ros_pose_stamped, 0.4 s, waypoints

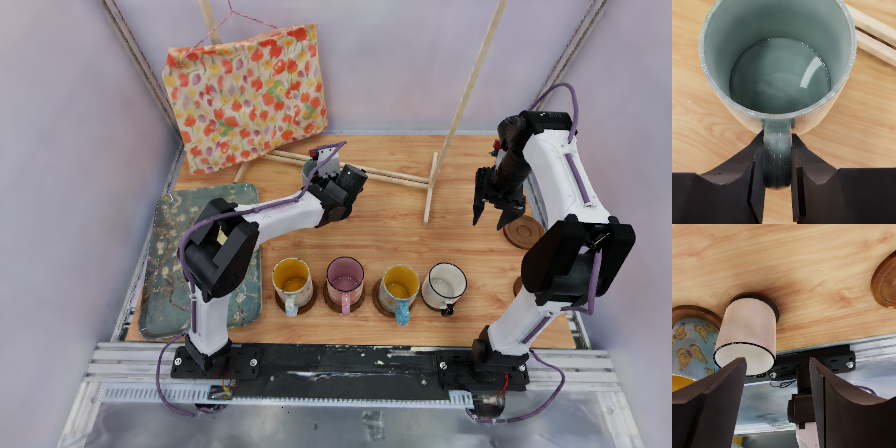R 289 -316 193, -1 0 -100, -26 -96 0, 50. L 429 67 111, 83 26 -50, 29 -96 -3, 17. Camera -117 12 856, 51 2 -86, 2 -100 -2
right_pose: {position: {x: 0.2885, y: -0.3158, z: 0.1933}, orientation: {x: 0.991, y: -0.132, z: -0.004, w: 0.000}}
right_gripper: {position: 0.0497}
left_pose: {position: {x: 0.4294, y: 0.0671, z: 0.1112}, orientation: {x: -0.857, y: -0.118, z: -0.494, w: 0.084}}
left_gripper: {position: 0.0166}

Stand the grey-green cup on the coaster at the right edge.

right_pose: {position: {x: 0.2885, y: -0.3158, z: 0.1932}, orientation: {x: 0.991, y: -0.131, z: -0.004, w: -0.002}}
right_gripper: {position: 0.0500}
left_pose: {position: {x: 0.3778, y: 0.0120, z: 0.1104}, orientation: {x: -0.862, y: 0.045, z: -0.504, w: -0.008}}
left_gripper: {position: 0.0000}
